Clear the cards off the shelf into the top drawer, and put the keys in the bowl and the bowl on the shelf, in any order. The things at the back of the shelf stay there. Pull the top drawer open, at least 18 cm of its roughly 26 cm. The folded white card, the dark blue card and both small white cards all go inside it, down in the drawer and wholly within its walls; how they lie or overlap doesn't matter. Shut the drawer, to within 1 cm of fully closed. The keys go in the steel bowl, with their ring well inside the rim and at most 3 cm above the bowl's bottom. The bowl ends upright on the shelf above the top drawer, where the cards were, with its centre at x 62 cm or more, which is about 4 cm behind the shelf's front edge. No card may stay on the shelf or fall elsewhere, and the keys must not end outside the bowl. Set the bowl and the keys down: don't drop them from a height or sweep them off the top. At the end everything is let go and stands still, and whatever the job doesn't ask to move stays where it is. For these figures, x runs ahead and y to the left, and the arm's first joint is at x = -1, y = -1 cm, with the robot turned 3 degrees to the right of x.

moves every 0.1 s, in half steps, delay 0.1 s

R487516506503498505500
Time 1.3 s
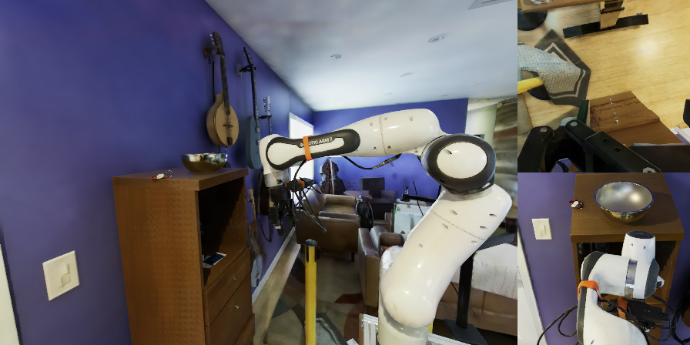C507 R524578429516598487444498417086e612510370

R474530511507498509500
R457552518510496518491
R447568521513494522491
R447568519513494522494
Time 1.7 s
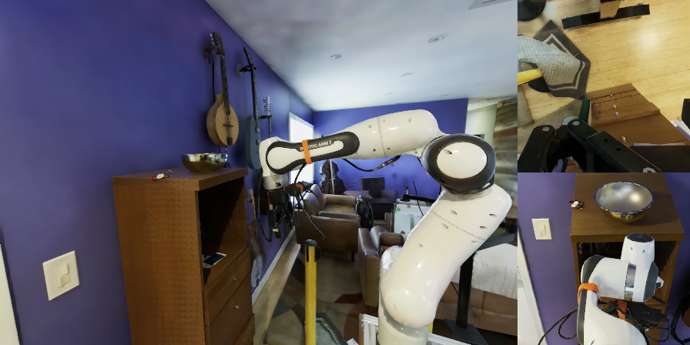C507 R521582432511599491445498417080e612510370

R445570517513492522494
R443570518513492524494
R443570520515492524494
R441572520515492524493
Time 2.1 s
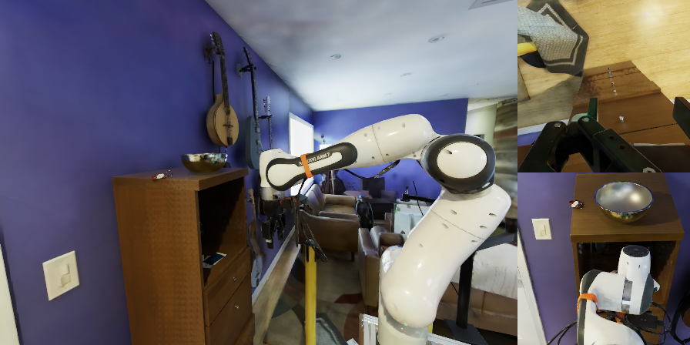C507 R511593436499600499447498415071e611510371

R439574520515492524494
R441572520513492524500
R441572520515490524494
R438572522514490526494
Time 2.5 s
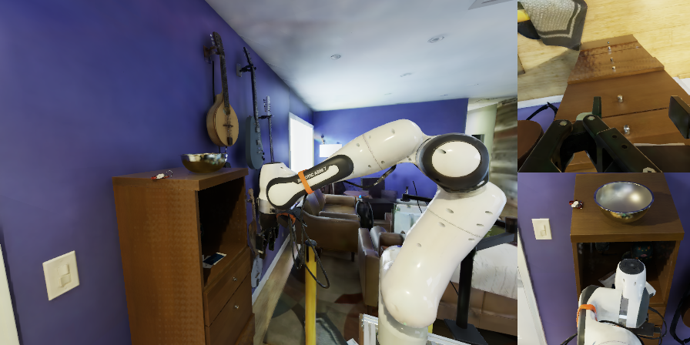C507 R503603439488599505450499414064e609509372

R439570520513492524495
R443568518513492524495
R447560517511492522494
R455552516507494519500
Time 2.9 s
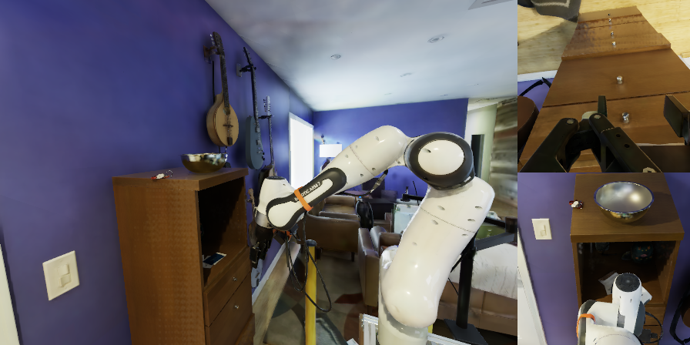C507 R494615442476596513453500412053e603508376

R462542515506494515500
R470530512504496513500
R472524510505496511500
R477518507505496511500
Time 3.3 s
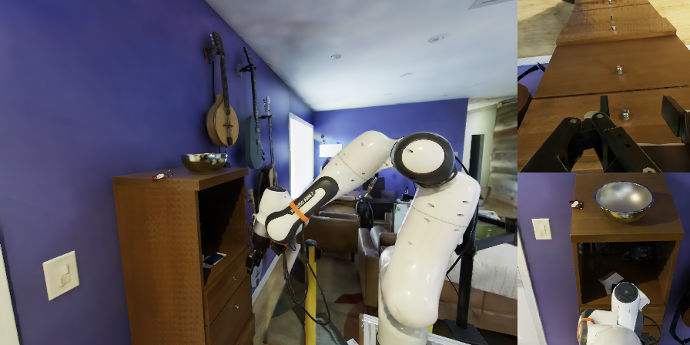C507 R490620444470594516454500411053e598508378

R481516507503496510500
R483516506503496508500
R485514506503496508500
R483514506503496508500
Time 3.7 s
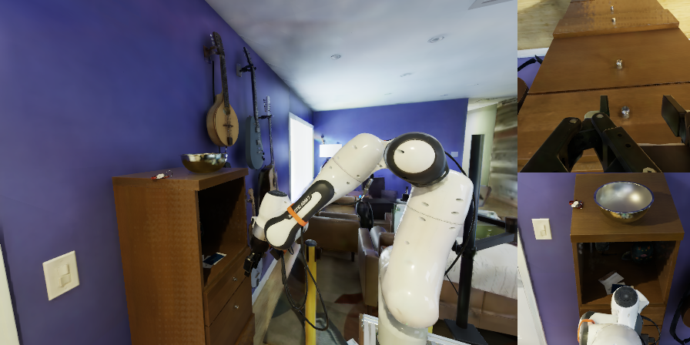C507 R487623445467593517455501411053e595508380

R487512504503496506500
R492508503501498506500
R494504503
R496500501
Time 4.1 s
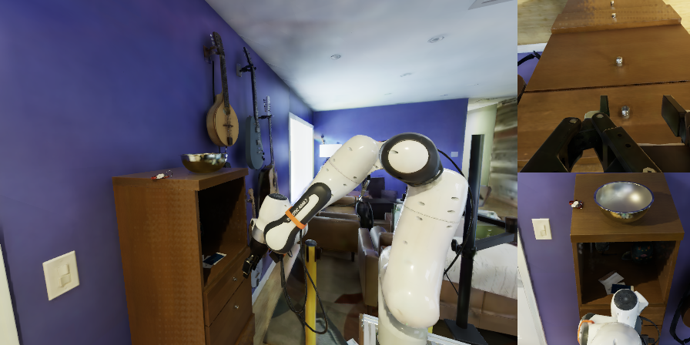C507 R486624445465592518455501410053e593508381

R496498501
R496498501
hold
hold
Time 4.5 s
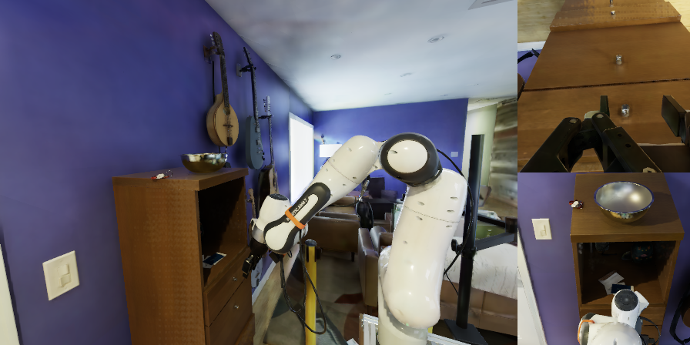C507 R485624446464592518456500410053e593508382

hold
hold
hold
hold
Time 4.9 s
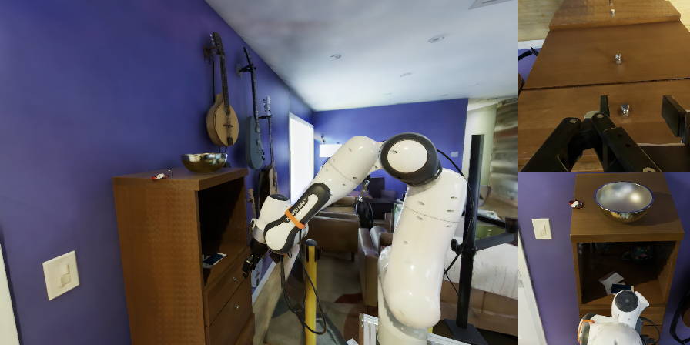C507 R485624446463591518456500410053e593508382

R489510507499498496492
R478520511497496494492
R456536522495492489487
R437548533494490485493
R441542532494492485495
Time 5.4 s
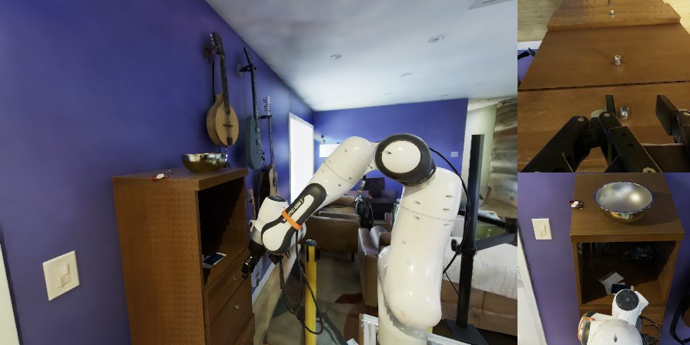C507 R483627446464592516458500409040e589508384

R441548532494492485500
R443550530494494485500
R452546524495496489500
R459542520495498491500
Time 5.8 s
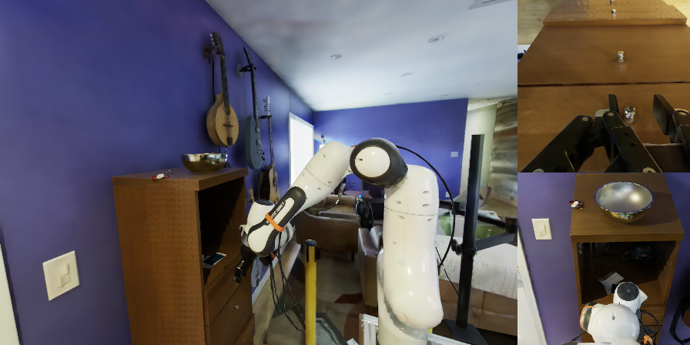C507 R476634450469594513462500408038e577510389

R472528512497498494500
R481514507
R487502504
R492496503
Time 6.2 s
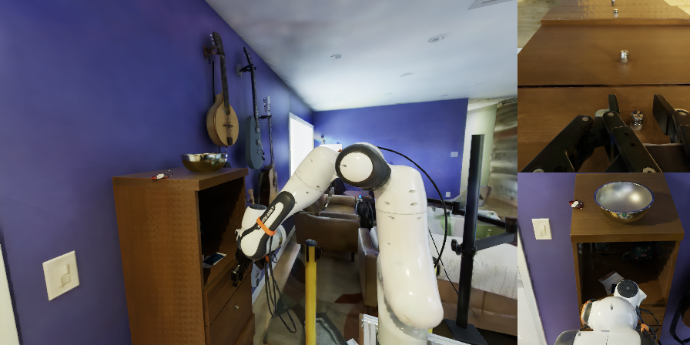C507 R473639452471595513462501407038e570512391

R494494501498500500462
R496496499498500498462
R498500498498500498466
R500502498498500498476
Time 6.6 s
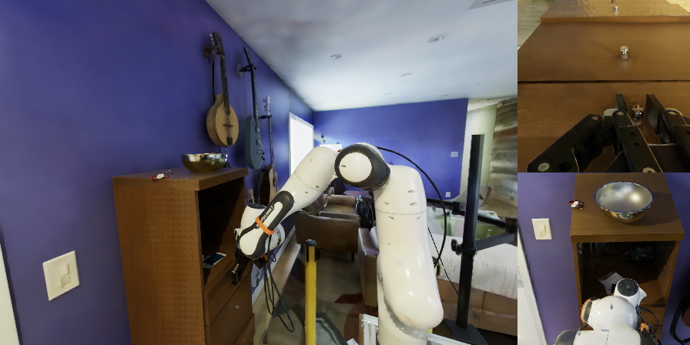C507 R472638453471595512463501407019e570512392

R500502498498500500486
R500502500498500500488
R500502500500500500488
R500502500500500500488
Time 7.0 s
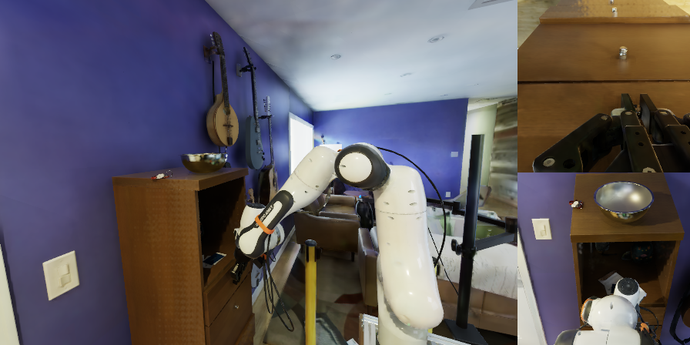C507 R472638452471595512463500407012e570512392

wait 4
R519502493
R538502485498500498490
R566502473
R594502463
R611502455499500496490
R626502451
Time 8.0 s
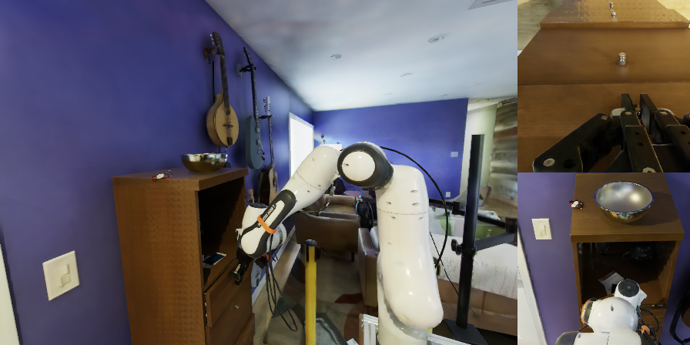C507 R475638451472595511463500407012e573511391

R631502448499500494490
R631502448
R633502448
R633502448501500496490
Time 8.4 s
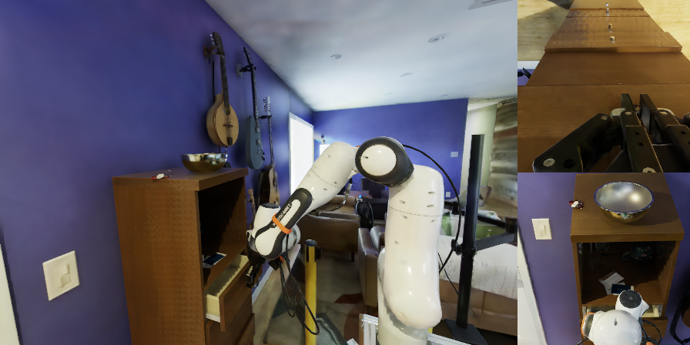C507 R488638446474596510463499407012e583509387

R631502448
R631500448501502496490
R633500448501502496490
R624500451499502494490
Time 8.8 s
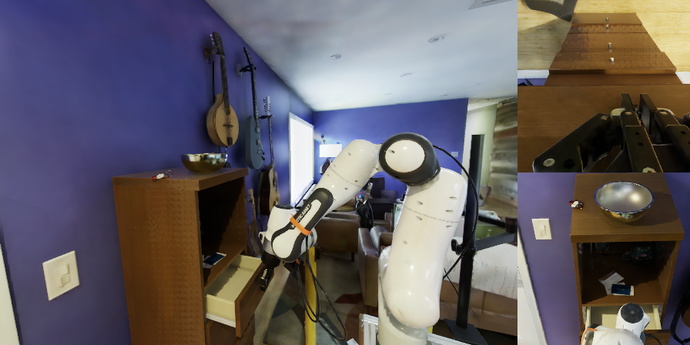C507 R502638440475596509463499407012e595508382

R616500454
R607500459
R579500469
R558500478
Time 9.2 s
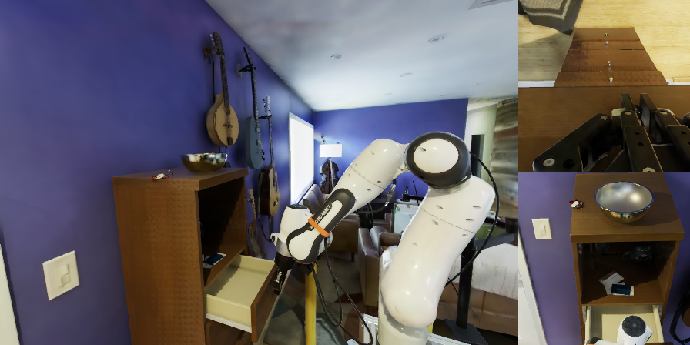C507 R516638435478597508463499407012e607509375

R538500485
R526500489
R521500493
R519500493
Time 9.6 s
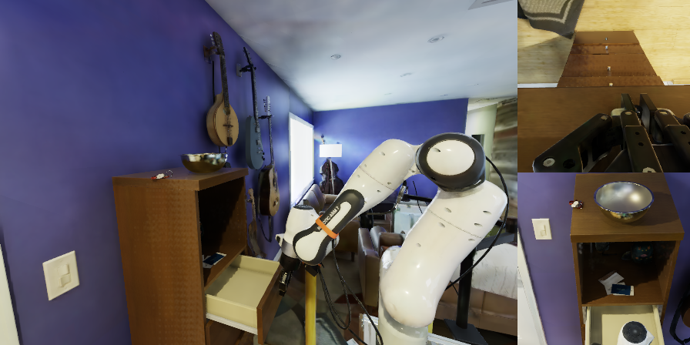C507 R518638434477597508463499407012e611510372

R517500494502502500522
R515500494502502500522
R510500497500500500521
R500496500500500500512
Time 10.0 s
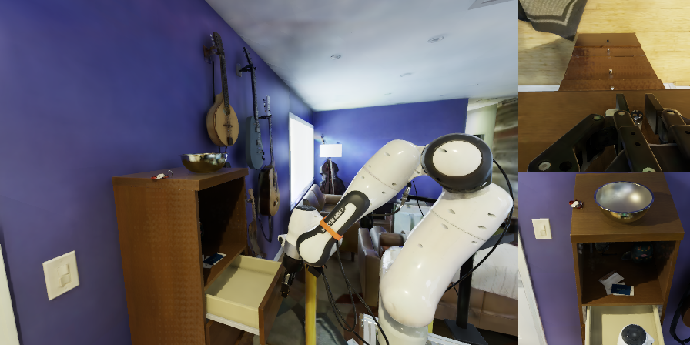C507 R521639433478597509463500407027e613510371

R492494501
R490494503
R492496503
R492498503
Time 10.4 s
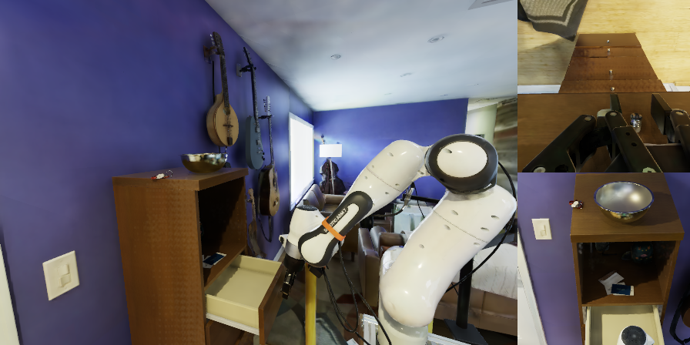C507 R521638432478597509463500407034e614511370

R492498503
R494500501
R494502501
R496504499
R500486498
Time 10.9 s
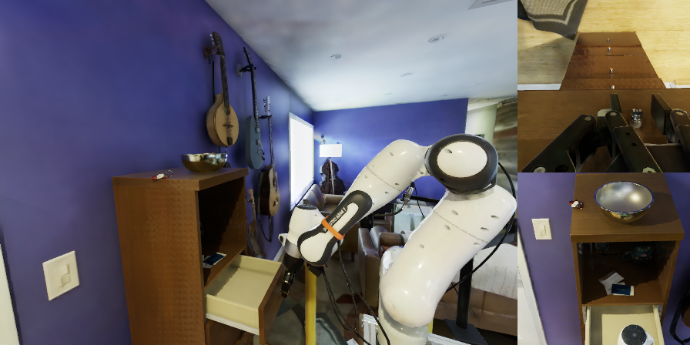C507 R521637433478597509463500407034e614511370

R505470497
R506434497
R507402495
R500376498503502505500
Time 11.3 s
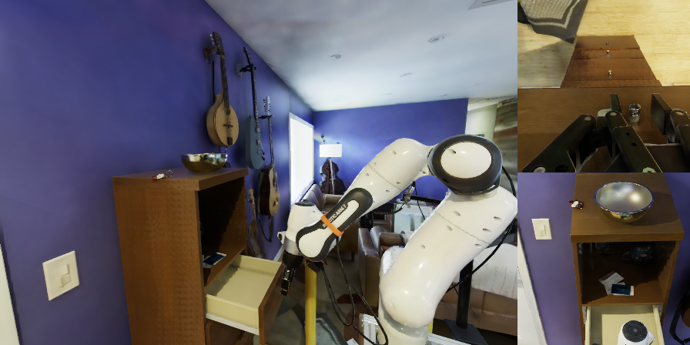C507 R521634433480598507463499407034e617512368

R492362501505502507500
R477368509509506511500
R462380515510510516500
R457410516510512516506
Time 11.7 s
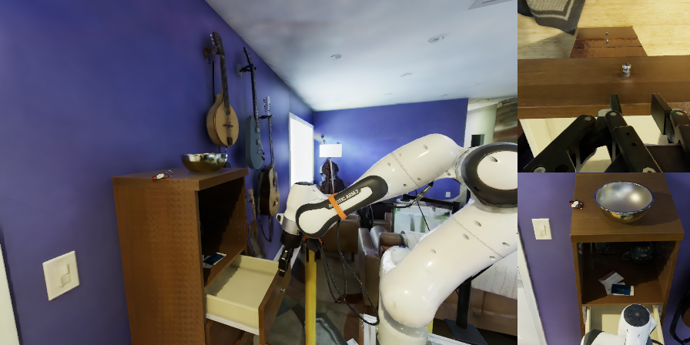C507 R518615434476597509461499408034e626516362

R458434512508510515506
R471464506505508511500
R482482501501504506500
R488494498
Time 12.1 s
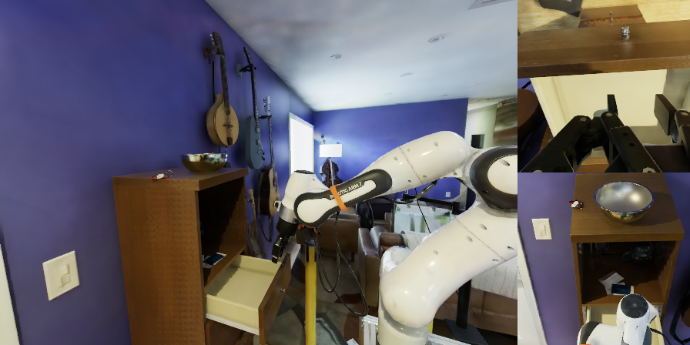C507 R513605437471595515457501410040e628517361

R492498497
R493500495
R493500495
R492500497
R494500499
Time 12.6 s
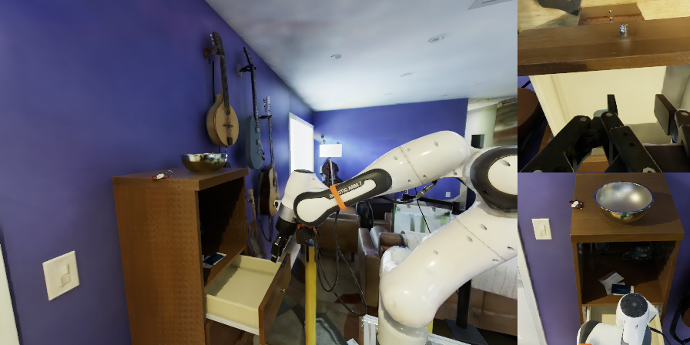C507 R513604436471595514456500410040e628517361

hold
hold
R501502504
R503504505
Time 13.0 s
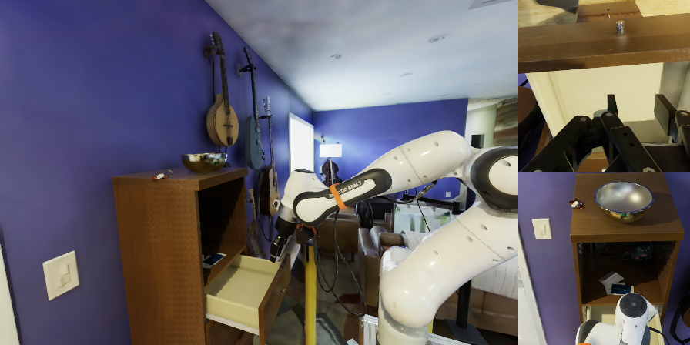C507 R512604436470594514456499410040e628517360

R504504503
R504504503
R502504500
hold
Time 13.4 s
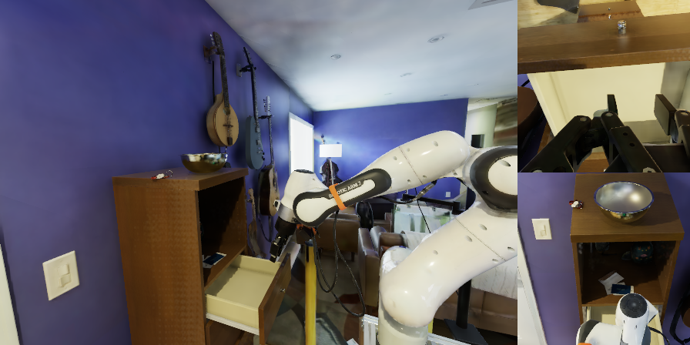C507 R512604436470594515456500410040e627517360

hold
hold
hold
hold
